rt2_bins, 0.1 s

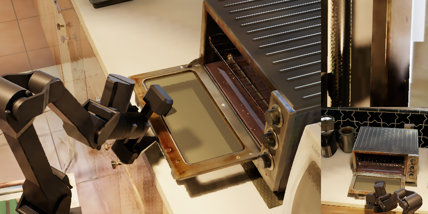R 278 205 62, 75 40 -52, 54 8 84, 84. Camera 73 -652 902, 17 73 -67, 97 -23 0

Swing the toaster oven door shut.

0 126 128 138 128 127 129 5
